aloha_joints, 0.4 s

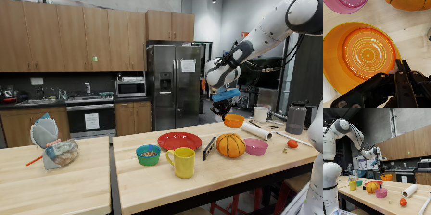R joints -10 4 -5 -123 -17 123 30, 499 -188 150, -14 -23 -96, 56 79 -27, 2. Camera -43 649 451, 79 -57 -24, -59 -81 -1
[-0.177, 0.069, -0.084, -2.148, -0.295, 2.143, 0.527, 0.02]

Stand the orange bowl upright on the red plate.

[-0.060, 0.233, 0.006, -1.845, -0.213, 1.931, 0.768, 0.00]
